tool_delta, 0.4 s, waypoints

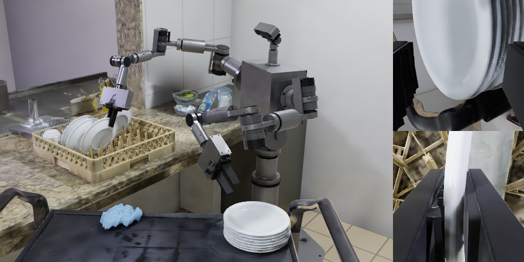R -393 665 1919, -23 88 -42, -88 -1 47, 7. L 114 675 1323, 45 54 -71, -29 84 45, 50. Camera 844, 0 34 94, 100 0 0

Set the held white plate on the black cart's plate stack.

R584449397492508499493 L500500500
